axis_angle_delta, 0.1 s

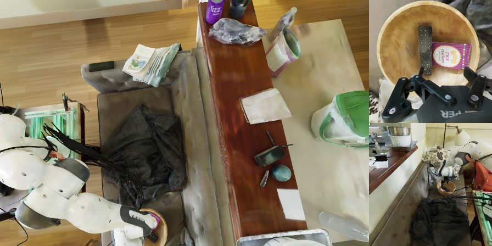R 401 -502 176, 5 -5 -100, 69 72 0, 87. Camera 681 -138 1354, 3 21 -98, 99 -13 0

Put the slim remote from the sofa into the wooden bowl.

position: -0.2 -0.3 0.4; rotation: -0.11 0.94 -0.32 0.6; gripper: 8.8
